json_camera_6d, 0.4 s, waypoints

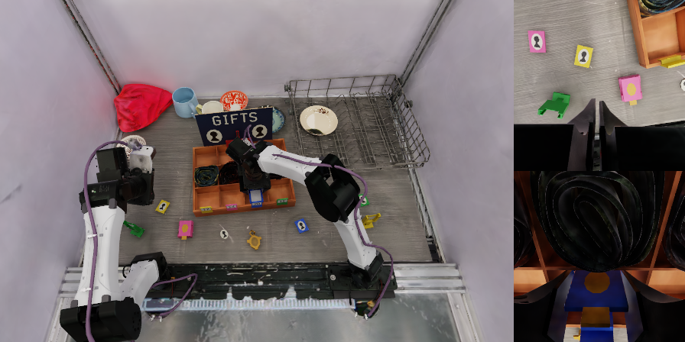R -6 64 1048, -1 26 97, 99 -10 4, 47. L -309 68 871, 10 -8 99, 99 13 -9, 0. Camera 978, -2 -50 -87
{"right": {"position": [-0.006, 0.064, 1.048], "rotation": [-0.111, -0.960, 0.258, 0.994, -0.104, 0.039], "gripper": 0.047}, "left": {"position": [-0.309, 0.068, 0.871], "rotation": [0.123, -0.988, -0.091, 0.987, 0.131, -0.088], "gripper": 0.000}}

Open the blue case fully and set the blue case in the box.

{"right": {"position": [-0.005, 0.070, 1.053], "rotation": [-0.103, -0.958, 0.267, 0.995, -0.099, 0.030], "gripper": 0.001}, "left": {"position": [-0.309, 0.068, 0.871], "rotation": [0.123, -0.988, -0.091, 0.987, 0.131, -0.088], "gripper": 0.000}}
